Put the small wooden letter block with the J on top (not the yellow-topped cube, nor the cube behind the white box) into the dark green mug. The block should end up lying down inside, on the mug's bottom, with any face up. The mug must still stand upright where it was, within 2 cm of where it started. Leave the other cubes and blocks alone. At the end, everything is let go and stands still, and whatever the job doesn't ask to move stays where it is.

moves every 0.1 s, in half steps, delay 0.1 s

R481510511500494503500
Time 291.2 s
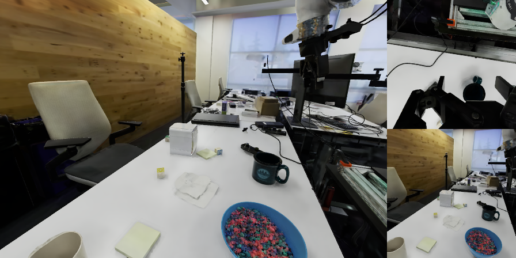C519 R609515395523597493477498403087e679425320

R461520522500488506500
R426540542499482508500
R399556557499480508500
R375572572497478508500
R361580584497478505500
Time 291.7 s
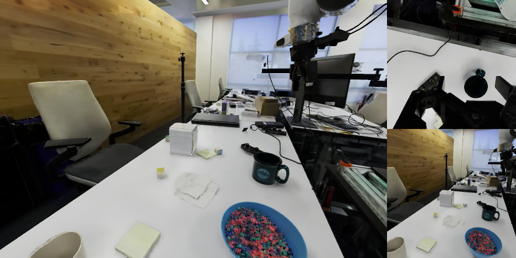C519 R598522401517598497486499401087e671423326

R354586591497478505500
R352592595497478505500
R355598595497478505500
R358602595498478504500
R360610595498478504500
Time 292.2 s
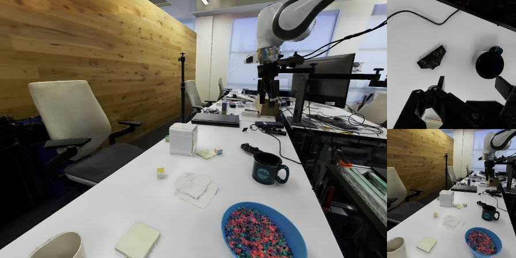C519 R573538414512599498499498400087e645423341

R362614594498478504500
R367624590500476506500
R370632588500476506500
R382632577500476506500
R394630570499476508500
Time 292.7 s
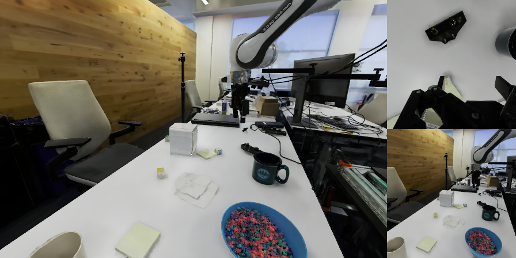C519 R550560427508600500512499401087e618434353

R414616560499478508500
R431602551498478510500
R450574540498478510500
R461554531498478513500
R471528522498484510500
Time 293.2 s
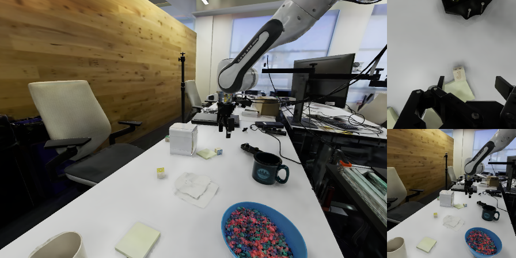C519 R540579434504600501525500403087e605446361

R480512514498490507500
R485502510497494505500
R487500506497496505500
R490502506498496504500
R491502505
